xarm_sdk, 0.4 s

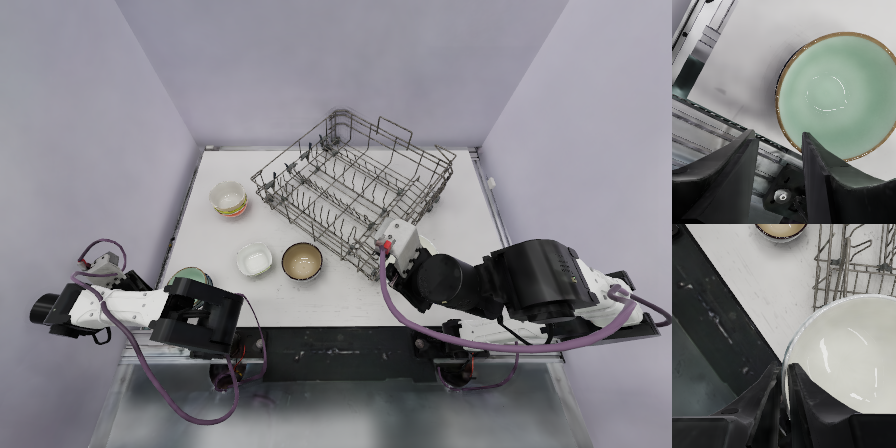R 65 -97 352, 46 57 -69, 82 -57 8, 4. L 92 480 134, 57 13 -81, 52 -82 23, 30. Camera -111 10 853, 51 0 -86, 0 -100 0
right.set_servo_cartesian([64.5, -96.6, 352.1, 173.7, -46.3, 59.8])
right.set_gripper_position(36)
left.set_servo_cartesian([92.4, 479.7, 134.1, 164.0, -32.8, 41.1])
left.set_gripper_position(301)

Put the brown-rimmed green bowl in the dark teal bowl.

right.set_servo_cartesian([64.5, -96.5, 352.1, 173.5, -46.2, 60.0])
right.set_gripper_position(0)
left.set_servo_cartesian([95.8, 468.9, 131.8, 159.7, -31.7, 42.2])
